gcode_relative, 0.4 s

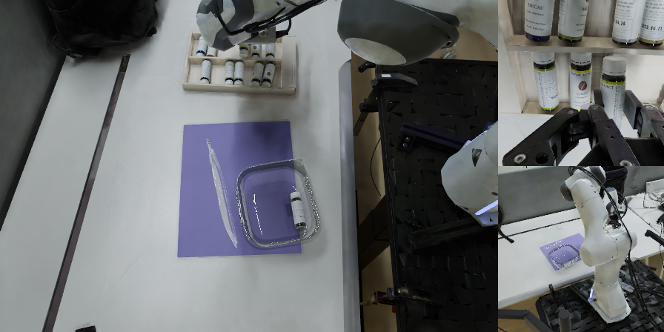R 504 -395 51, 0 -25 -97, 100 4 -1, 22. Camera 436 378 842, 3 -46 -89, -100 -7 0

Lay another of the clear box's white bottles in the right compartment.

G91 G1 X0.0 Y4.5 Z-9.4 A3.9 B0.2 C0.1 S0.1
